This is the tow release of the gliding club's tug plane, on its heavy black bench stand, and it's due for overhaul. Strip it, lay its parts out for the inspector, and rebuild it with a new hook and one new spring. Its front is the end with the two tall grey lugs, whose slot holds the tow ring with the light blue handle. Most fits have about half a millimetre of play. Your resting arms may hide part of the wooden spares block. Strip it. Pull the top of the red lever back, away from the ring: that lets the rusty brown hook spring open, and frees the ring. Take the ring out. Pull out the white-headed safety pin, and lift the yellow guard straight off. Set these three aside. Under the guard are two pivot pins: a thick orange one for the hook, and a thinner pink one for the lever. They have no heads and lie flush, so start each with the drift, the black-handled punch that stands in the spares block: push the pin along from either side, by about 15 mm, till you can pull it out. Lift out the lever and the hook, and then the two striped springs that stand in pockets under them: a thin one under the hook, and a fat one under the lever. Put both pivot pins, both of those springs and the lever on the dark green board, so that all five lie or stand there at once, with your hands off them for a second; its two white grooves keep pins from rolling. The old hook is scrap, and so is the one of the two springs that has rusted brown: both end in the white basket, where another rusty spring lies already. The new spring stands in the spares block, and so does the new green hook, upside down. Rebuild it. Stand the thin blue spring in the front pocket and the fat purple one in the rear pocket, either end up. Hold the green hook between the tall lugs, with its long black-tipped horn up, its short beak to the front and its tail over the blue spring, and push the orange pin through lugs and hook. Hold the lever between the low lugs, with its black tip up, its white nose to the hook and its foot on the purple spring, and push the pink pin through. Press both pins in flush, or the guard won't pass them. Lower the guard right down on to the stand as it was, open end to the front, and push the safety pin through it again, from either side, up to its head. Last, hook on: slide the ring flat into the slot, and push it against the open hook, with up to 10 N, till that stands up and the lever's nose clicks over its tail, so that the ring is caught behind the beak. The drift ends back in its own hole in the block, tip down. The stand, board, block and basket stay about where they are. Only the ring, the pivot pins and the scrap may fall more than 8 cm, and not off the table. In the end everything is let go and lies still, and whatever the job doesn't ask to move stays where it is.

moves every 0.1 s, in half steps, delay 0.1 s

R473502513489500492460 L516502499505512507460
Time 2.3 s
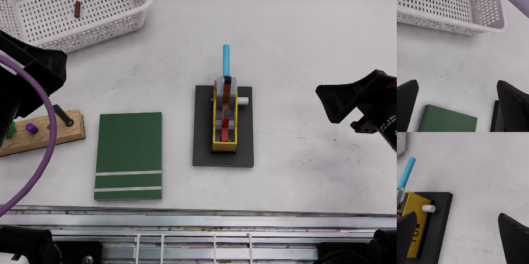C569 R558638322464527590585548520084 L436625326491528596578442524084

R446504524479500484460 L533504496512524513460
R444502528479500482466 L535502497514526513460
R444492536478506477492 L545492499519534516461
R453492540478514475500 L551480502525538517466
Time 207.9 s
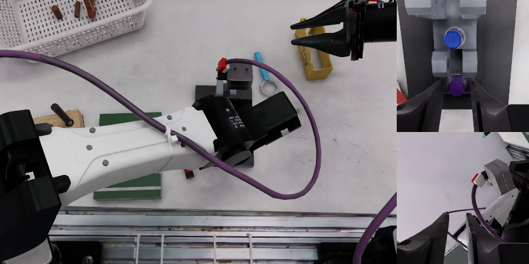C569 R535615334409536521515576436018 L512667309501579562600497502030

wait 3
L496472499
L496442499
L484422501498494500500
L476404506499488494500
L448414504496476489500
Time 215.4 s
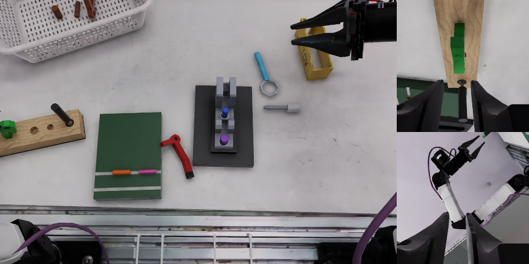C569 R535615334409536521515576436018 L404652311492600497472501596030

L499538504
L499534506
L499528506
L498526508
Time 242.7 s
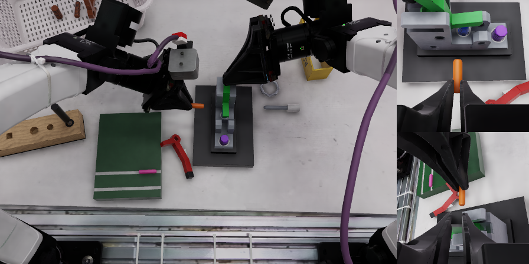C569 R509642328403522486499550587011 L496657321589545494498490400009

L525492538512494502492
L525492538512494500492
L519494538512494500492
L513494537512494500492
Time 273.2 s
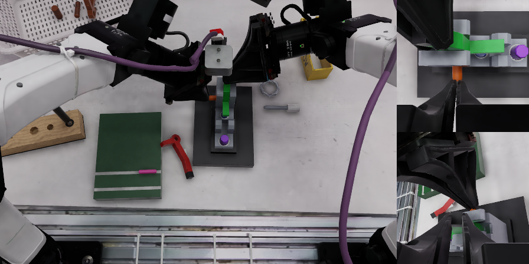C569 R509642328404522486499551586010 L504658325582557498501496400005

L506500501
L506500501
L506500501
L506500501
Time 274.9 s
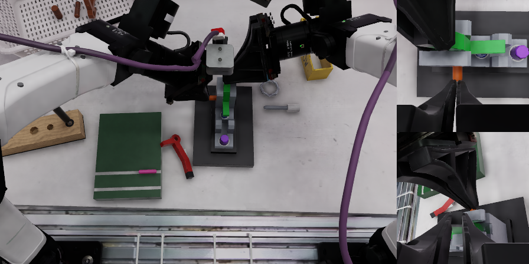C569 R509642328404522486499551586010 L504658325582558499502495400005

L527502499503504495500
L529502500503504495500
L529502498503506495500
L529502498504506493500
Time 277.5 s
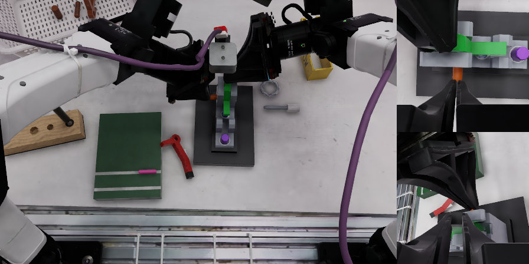C569 R510642329403522486500551586010 L504658326581559500504494400005

R497502495 L491510496503504495500
R497502493 L491510496503504495500
R495502493 L493510495503504496500
R495504493 L495510493503504496500
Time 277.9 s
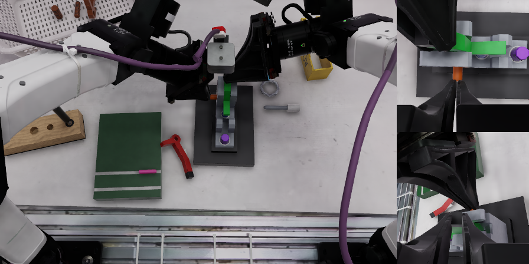C569 R510642329403523487500551586010 L504658326582557499503494400005

R495504493 L495510493503504496500
R495504493 L497510493503504496500
R495504493 L497510493503504496500
R495504493 L497510493503504496500
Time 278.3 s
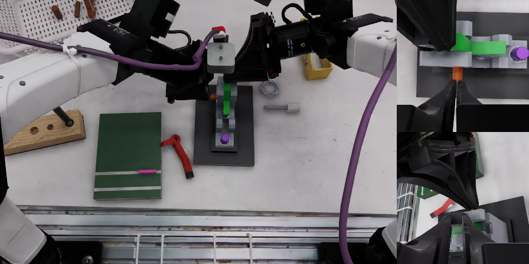C569 R510642329403523487500552586010 L504658326582557499503494400005

R495504493 L497510493503504496500
R495504493 L499510494503504496500
R495504493 L501508494503504496500
R495504493 L505506493503504496500
R495504493 L509502494503504496500
R495502493 L512500492503504496500
R495504493 L516500493503504496500
R495504493 L520498492503504496500
R495504493 L522498492503504496500
R495504493 L526498493505504497500
R495504493 L528498493505506497500
R495504493 L528498493505506495500
R495504493 L528498493505508495500
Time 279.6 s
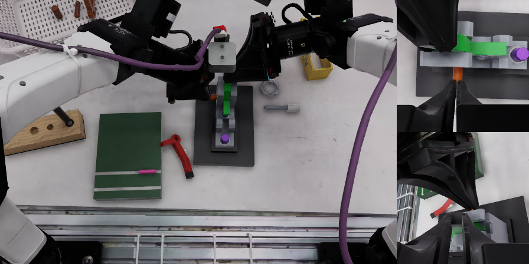C569 R510642329403523487501552585010 L505658326581558500504494400005

R495504493 L528498493505508493500
R495504493 L528498493505508493500
R495502493 L528498493505508493500
R495504493 L526498493504508493500
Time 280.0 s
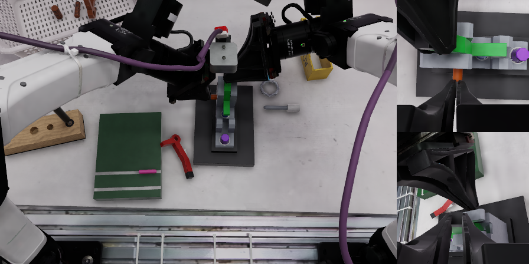C569 R510642329403523487501552585010 L505658326581559500504494400005

R495504493 L526498493504508493500
R495504493 L526498493504508493500
R495504493 L526498493504508493500
R495504493 L526498493504508493500
R495504493 L524498493504508493500
R495504493 L524498493504508493500
R495504493 L524498493504508493500
R495504493 L524498493502508492500
R495504493 L522498494502508492500
R495504493 L522498494502506492500
R495504493 L522498494502506492500
R495504493 L522498492502506492500
R495504493 L522498494502508492500
R495504493 L522498494504508493500
R495504493 L522498492502508492500
R495504493 L522498494502508492500
R495504493 L522498494502508492500
R495504493504498503529 L519498496502506492500
R495504493504498503529 L515498497502506492500
R496504491502498500525 L515498499502506492500
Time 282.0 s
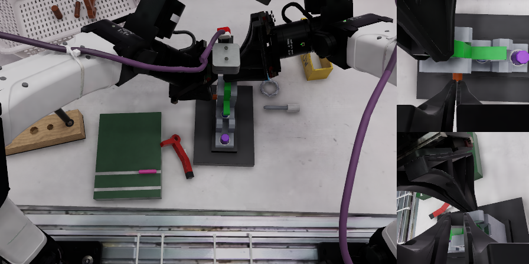C569 R509641330403522488500547588025 L507658326581558500503496400005

R503524474483498495500 L500496500
R508542469471498490500 L498490500
R510546471469498490500 L498488498499502494500
R509546473469500490500 L498488500499502494500
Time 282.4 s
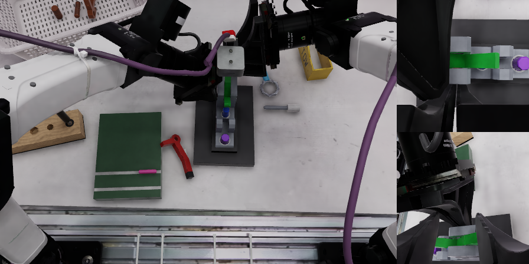C569 R508637331403520489498539592038 L508659326581558500502496400005

R509542475473500491500 L498486500499502494500
R526534483477500493500 L500486498499502494500
R539520489483500495500 L503488496499502494500
R545506497488500498500 L503488495
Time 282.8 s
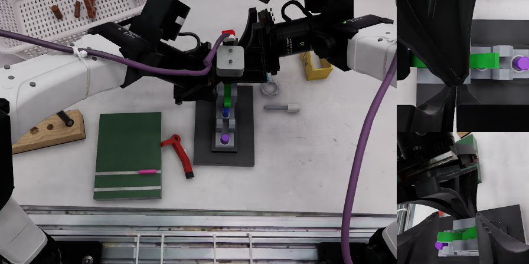C569 R509640329403521487498547588038 L508659326581558499502496400005

R538500503 L503488496
R535494509 L503488496
R531492510 L503488496
R528490512 L503488496
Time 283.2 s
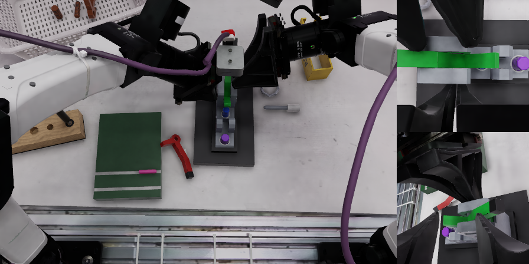C569 R514642328403521485498552586038 L508659326582558499502496400005

R528486512 L505490497
R527484509 L505490497
R525484509 L505490497
R519484508 L505490497
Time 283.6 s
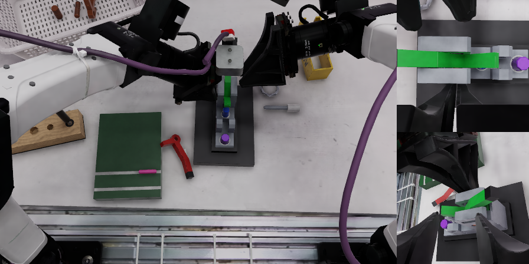C569 R517642329404523486500551586038 L508659326582557499502496400005

R513486507 L505492497
R509486504 L505492497
R507484505 L505492497
R507486507 L507492497
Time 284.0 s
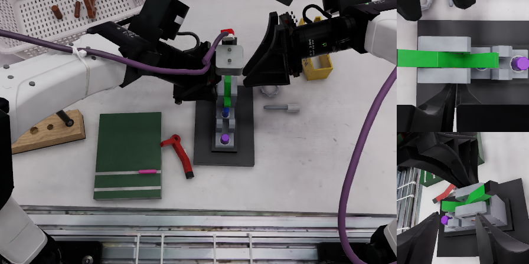C569 R518641329404523486499551586038 L508659326582557499502496400005

R503490505 L507494497
R502496502 L507494497
L506494499
L506494499
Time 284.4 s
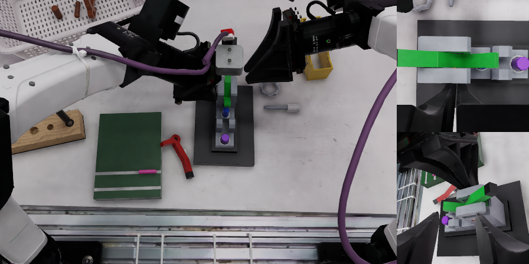C569 R519640329403521486499551586038 L508659326582557499502495400005

L506494499
L506496499
L506496499
L506496499
L506496499
L506496499
L506496499
L506496499
L506496499
L506496499
L506496499
L506496499
L506496499
L476492506503504505500
L447488512506506509500
L447488512506506509500
L423496519507506526500
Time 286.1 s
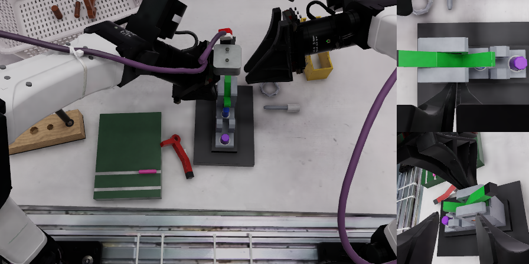C569 R519640329403521486499551586038 L508656325584554497498497400005

L399514525507504544500
R480494480509498496486 L387532524505502556500
R457488459518496491486 L380546519502500562500
R441484439525494487490 L377560512499498567500
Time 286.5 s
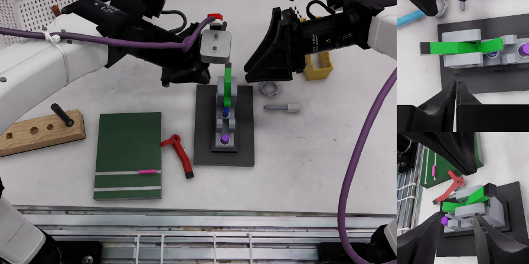C569 R519640329403522486499550587030 L503648330583556498492508401005

R444482442523496486500 L389566506496496562500
R445484446527498487500 L386568508495496564500
R449500451525502485500 L380570509495496566500
R442512442526502481500 L373566515497498569500
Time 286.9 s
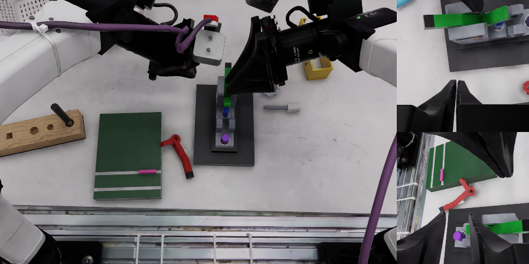C569 R510636320405527483495539592025 L496648332576566500488513402005

R454510456522502484500 L384566511494496562500
R453514458525504485500 L382566507493498564500
R457524461527506485500 L379564504493498566500
R449534449530506482500 L372560509496500571500
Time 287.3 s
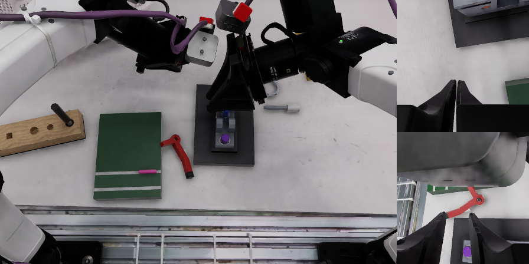C569 R501636312407534483493530595025 L489648335567574503485517403005

R457524459525504487500 L383558505493498564500
R458526467527506489500 L379556504493498564500
R457532471529506489500 L377556504493498566500
R446542455533504488500 L370554507494500570500
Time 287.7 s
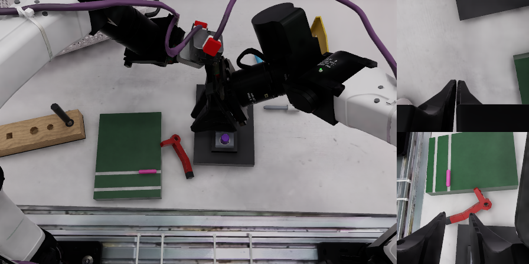C569 R495641304411542485494522597025 L482648338557582507481521404005

R454526462528502493500 L387552502491498564500
R457530471530504494500 L382550501491500566500
R463536482528508493500 L378546500493500566500
R463546480528508493500 L373542501493500568500
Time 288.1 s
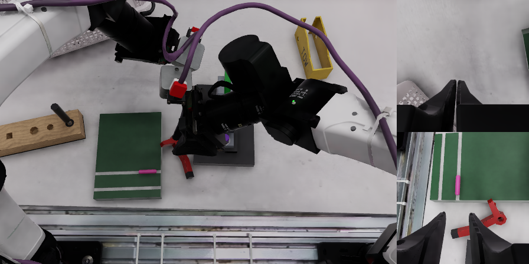C569 R487646296413547486490512599025 L476649341547588510477523406005

R466546475524506493500 L378542500491500564500
R474550487520508494500 L391540495489498557500
R480546500517510495500 L404540489486496550500
R483542503515508495500 L413540485483496544500
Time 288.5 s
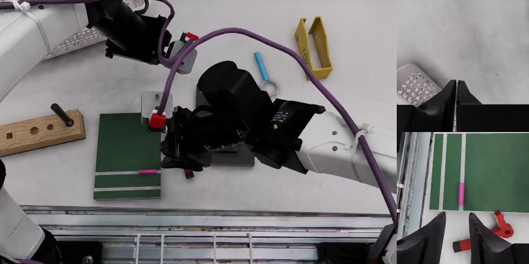C569 R481651291415551489489504599025 L470649344537592514472525407005

R485538501513508496500 L418540482482494541500
R488532500513506498500 L418540482482494541500
R490528498511506498500 L420540482482494541500
R492528498511506498500 L424536481482494537500
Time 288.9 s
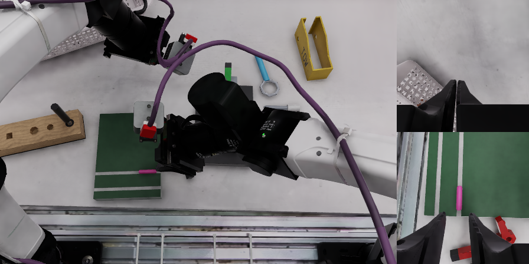C569 R479655291415552491490501600025 L468651344534593514472524407005

R493528496511506498500 L437524479486496532500
R493528496511506498500 L453508478491498525500
R496524497509506498500 L467500483494498519500
R498518500507506497500 L476500487495498513500
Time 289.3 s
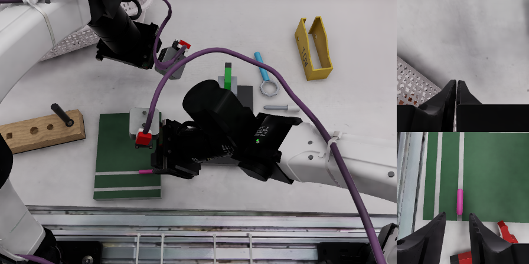C569 R477657290416553492490500600025 L462654343524597509471516406005

R502516500506506499500 L485500491498498510500
R502514500506504499500 L493500495
R502514500506504499500
R504514499505504497500
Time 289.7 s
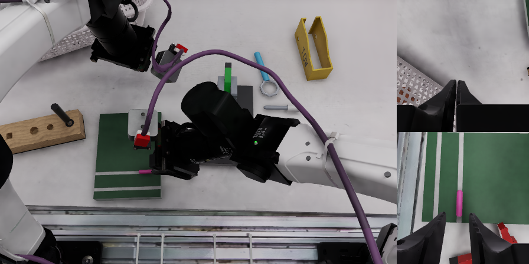C569 R477658290415553493491499600025 L459654342519598508471513405005

R504514499505504497500 L504500499
R502508500 L504500499
R502504502 L504500499
hold
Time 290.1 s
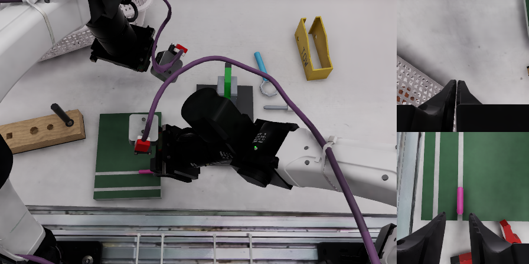C569 R477660289416554495492497600025 L459654342518598508471513405005

hold
hold
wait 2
R494514499
R490526500
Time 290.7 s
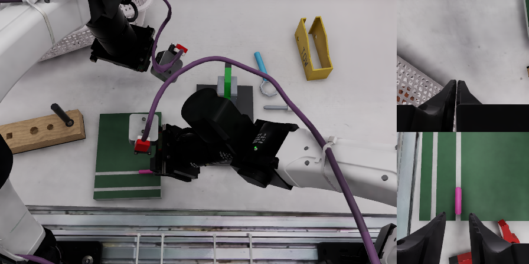C569 R477660290416554496493496600025 L459654342518598508471513405005

R490528500
R490528498
R488518500
R486512499
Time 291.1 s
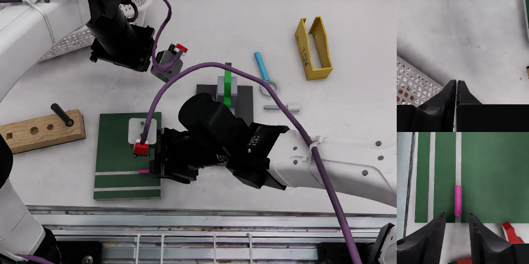C569 R476665290417555495492497600025 L459654342518598508471513405005

R490510500
R492510500
R490512500
R490514500
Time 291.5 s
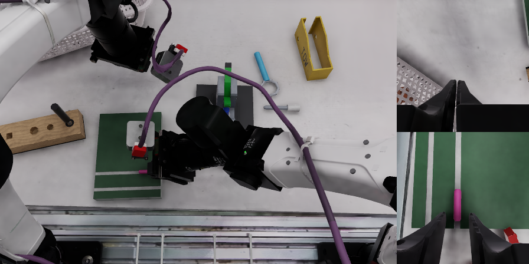C569 R475667290416555495492497600025 L459654342518598508471513405005

R490514498
R494508499
R496504499
R498504498
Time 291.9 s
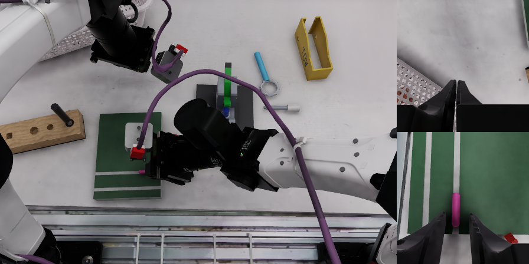C569 R474668290416554496492496600025 L459654342519598507471513405005

R498504498
R500504498
R500504498
R500504498
R500504498
R500504498
R500504498
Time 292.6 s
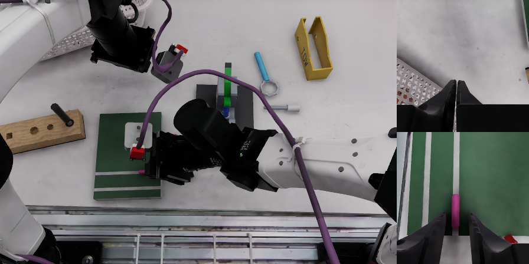C569 R474668290416554496492496600025 L459654342519598507471513405005

R502504498
R502504498
R502504498
R503506496
R505508495
R505508495
R505508495
R507508497
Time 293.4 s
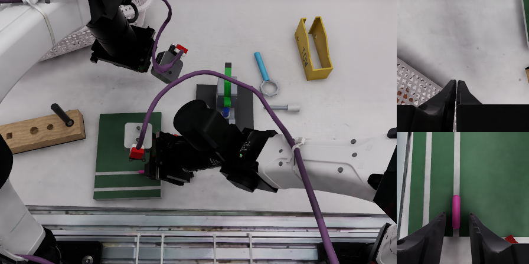C569 R473668290415553496492496600025 L459654342519598508471513405005

R507508497
R507508497496500497476
R507508497496498497476
R506506499498500498486
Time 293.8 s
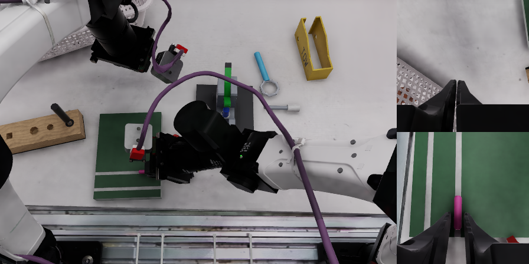C569 R473668290415553496492496600011 L459654342519598508471513405005

R506506499498500498495
R506506499498500498495
R506506499498500498495
R521486496
R538466495499500496495
R562456486499500494495
R580448477500498492495
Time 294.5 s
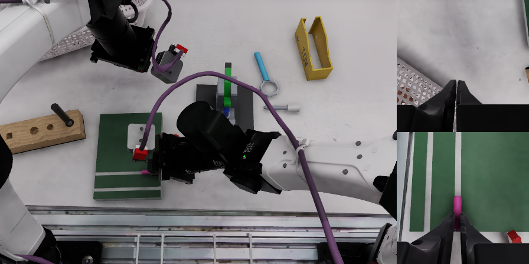C569 R476668289416554496493497600007 L459654342519598508471513405005

R572444476
R568438485506496501495
R569440491507496505495
R575444491509496506495
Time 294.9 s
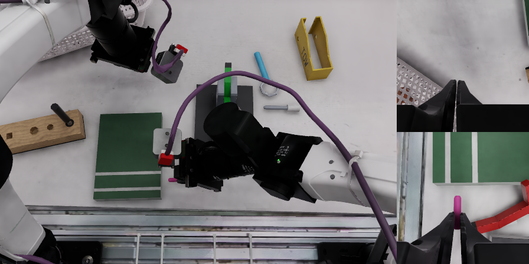C569 R490664285420560495494500600007 L459654342519598508471513405005

R552450494509496508495
R551452498509494508495
R556456505507494507495
R576458509507494505495
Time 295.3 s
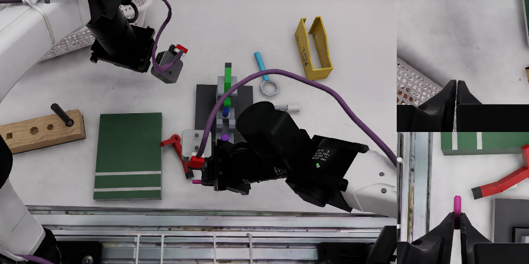C569 R501661283421562497496500600007 L459654342519598508471513405005

R554458505507494507495
R548462514506490509495
R551474522506490509495
R564480537504492509495
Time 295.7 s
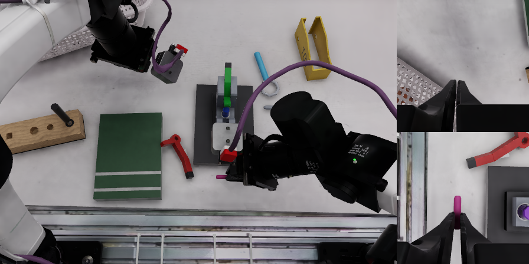C569 R512658286422562498498500600007 L459654342519598508471513405005

R559480553508494512495
R546480556509490516495
R536482564509488518495
R515476550511486516495
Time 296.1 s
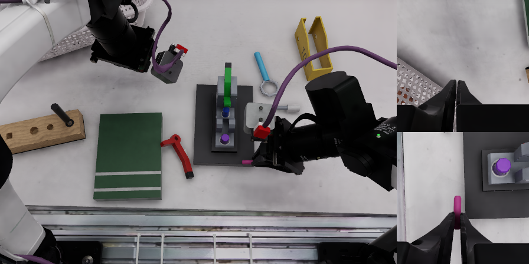C569 R524661294422563500503503600007 L459654342519598508471513405005

R502466564515486519495
R492460570520488522495
R493462578518490522495
R494466570518492520495
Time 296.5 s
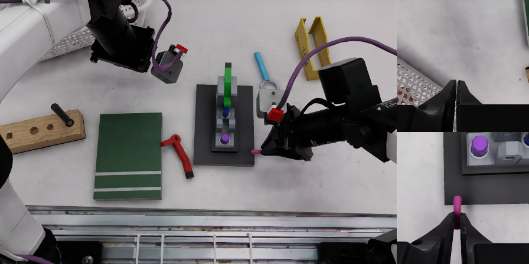C569 R529664301421561498502506600007 L459654342519598508471513405005

R479460563521492518495
R472458558521492518495
R468458557521494518495
R471456553521494518495
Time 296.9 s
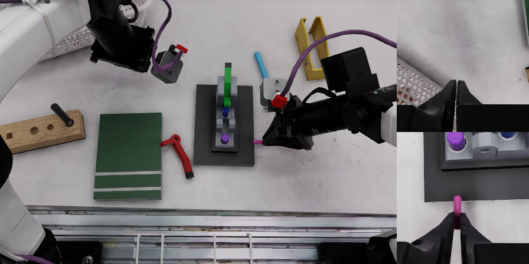C569 R529666306420560498502507600007 L459654342519598508471513405005

R468454547521494516495
R463450542521494516495
R460448539521494516495
R458450537519494516495
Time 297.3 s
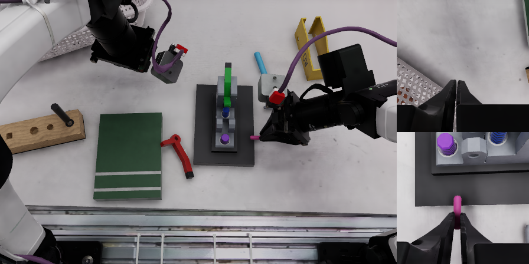C569 R528666308419559498502505600007 L459654342519598508471513405005

R457452532518494514495
R461454533516496513495
R467454532516498513495
R473454533516498511495
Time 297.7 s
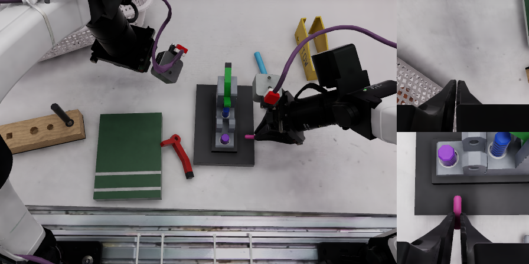C569 R526666308418558498500504600007 L459654342519598508471513405005

R475454534516498511495
R475456532516496511495
R477456532516498511495
R480460529514498511495
